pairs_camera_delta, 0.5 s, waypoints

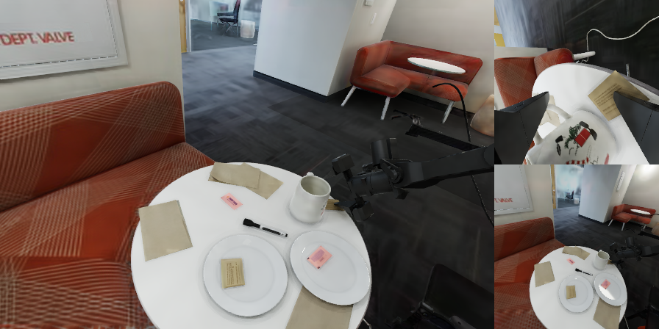R 262 80 740, -50 22 84, 38 93 -2, 83. Camera 522, 11 -79 -60

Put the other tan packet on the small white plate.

position x=+6 y=-9 z=-15 rotation rx=-0.2 ry=+0.1 rz=-0.2 grip=+3
